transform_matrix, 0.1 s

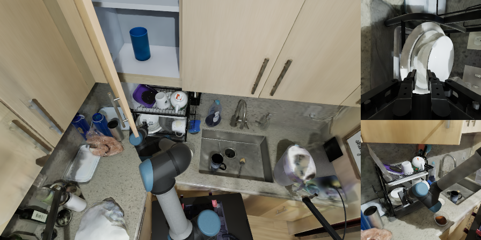R 594 427 164, 72 0 -70, 70 0 72, 20. Camera -156 133 1300, 60 4 -80, 6 -100 0
matrix: 0.003 0.695 0.719 0.594 1.000 0.000 -0.004 0.427 -0.003 0.719 -0.695 0.164; gripper: 0.020

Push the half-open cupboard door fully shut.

matrix: 0.003 0.670 0.743 0.582 1.000 -0.002 -0.002 0.428 0.001 0.743 -0.670 0.174
